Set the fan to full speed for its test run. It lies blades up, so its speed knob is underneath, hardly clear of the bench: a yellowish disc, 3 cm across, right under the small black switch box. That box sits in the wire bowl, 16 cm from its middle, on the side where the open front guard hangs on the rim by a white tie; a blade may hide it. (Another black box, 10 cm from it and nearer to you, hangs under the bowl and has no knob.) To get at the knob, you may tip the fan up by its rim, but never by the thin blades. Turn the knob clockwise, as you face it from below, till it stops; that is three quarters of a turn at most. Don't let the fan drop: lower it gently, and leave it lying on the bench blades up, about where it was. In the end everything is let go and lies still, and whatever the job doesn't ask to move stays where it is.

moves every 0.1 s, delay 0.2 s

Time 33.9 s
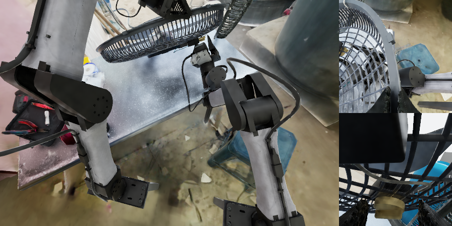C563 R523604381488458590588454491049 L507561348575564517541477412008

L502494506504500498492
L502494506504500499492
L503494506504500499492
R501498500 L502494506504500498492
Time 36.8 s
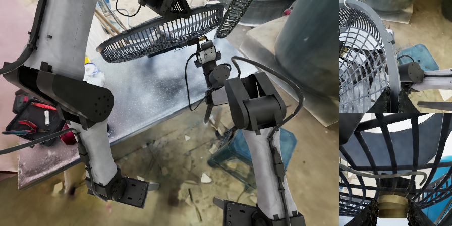C563 R523605382478460589596473512030 L507560348574564517541476412008

R496499499485485518500 L502496506504500499492
R497500499489492511500 L502496506504500499492
R498500499491495507500 L502496505504500499492
R499500499492497505500 L502495505504500499492
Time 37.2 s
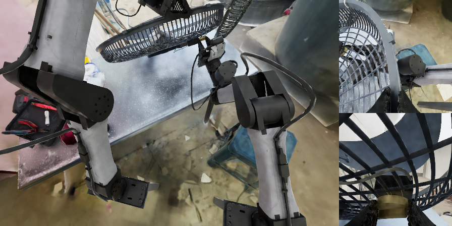C563 R523605383468463587594495533030 L507560348574564517541476412008

R499500499492497504500 L502496505504500499492
R499500500493498503500 L502496505504500499492
R499501500496499502500 L502496506504500499492
L502496506504500499492
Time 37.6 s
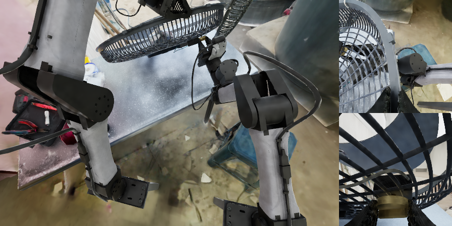C563 R523605383467467588594501535030 L507560348574564517541476412008

L502496505504500499492
L502496505504500499492
L502496506504500499492
L502496506504500499492
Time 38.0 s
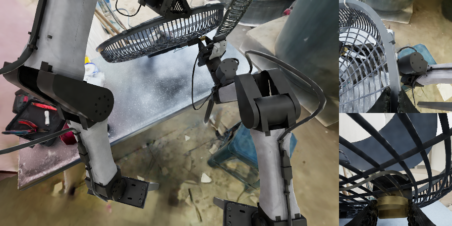C563 R523605383467468589593504536030 L507560348574564517541476412008

R499501500495493506500 L502496506504500499492
R499501500491486513500 L502496506504500499492
R499501499489480519500 L502496506504500499492
R497501499488476522500 L502496506504500499492
R496500499489474524500 L502496506504500498492
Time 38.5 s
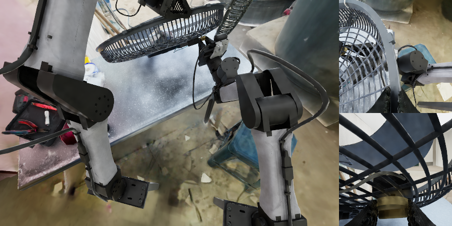C563 R523605383464470588591512541030 L507560348574564517541476412008

R495500499491473526500 L502496506504500498492
R495499499493474528500 L502496506504500498492
R496499499494475529500 L502496506504500498492
R497499498493477530500 L502496506504501499492
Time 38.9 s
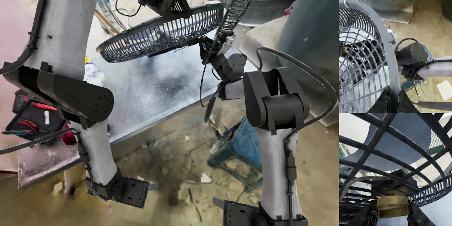C563 R523605382451472583574538556030 L507560348574564517541476412008

R497499498492478530500 L502496505504501499492
R497499498495485522500 L502496505504501499492
R497499498499491514500 L502496505504501499492
R497499498502495507500 L502496505504501499492
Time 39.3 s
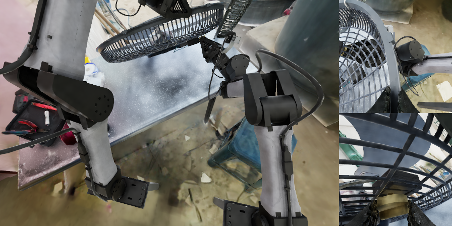C563 R523605383444466575547562563030 L507560348574564518541476412008

R497499498505497504500 L502496505504501499492
R497499498506498502500 L502496505504501499492
R497499498506499501500 L502496505504501499492
R498499497506500499500 L502496504504501499492
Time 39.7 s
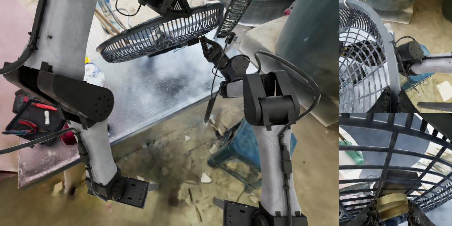C563 R523605383443464574537569562030 L507560348574564518541476412008

R498499497506501498500 L502496504504501499492
R498499497506501497500 L502496504504501499492
R498499497505501497500 L502496504504501499492
R498499497504501497500 L502496504504501499492
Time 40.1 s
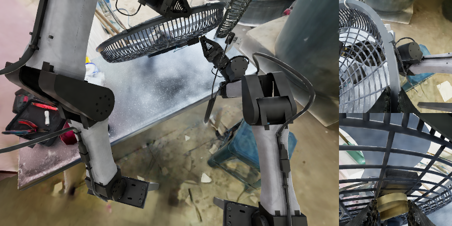C563 R523605383443462573535569563030 L507560348574564518541476412008

R498499497503501498500 L502496504504501498492
R498498498503501498500 L502496504503500498492
R498498498 L502496504503500498492
R498499498 L502496504503500498492
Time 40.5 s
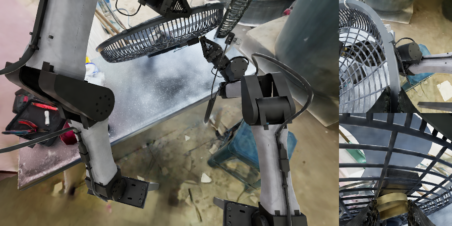C563 R523605383443461573536567564030 L507560348574564518541477412008

R498499498 L502497504503500498492
R498498498 L502496504503500498492
R498499498500499501523 L502496505503500499492
R499498498500499501523 L502496505504500499492
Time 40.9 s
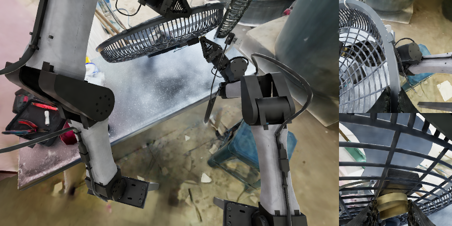C563 R523605383444461573538566565030 L507560348574564518541477412008

R500499499499499501514 L502496505504500499492
R506499500 L502496505504500499492
R507499501 L502496505504500499492
R507499501 L502496505504500499492
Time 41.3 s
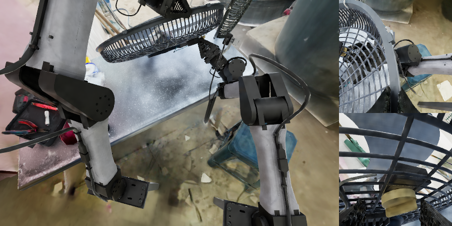C563 R521605382442460571537565566052 L507560348574564517541477412008

R507504498505511487500 L502496505503500499492
R507508495511521473500 L502496505504500499492
R507505496514532462500 L502496505504500499492
R508484502519538456500 L502496505503500499492
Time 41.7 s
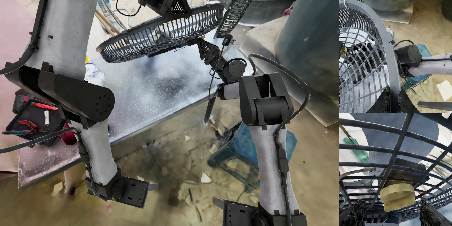C563 R521608381442463573542562566052 L507560348574564517541477412008

R505469507524542455500 L502495506504500498492
R503470508526544455500 L502495506504500498492
R505483508524546455500 L502495506504500498492
R510493507522547455500 L502495506504500498492
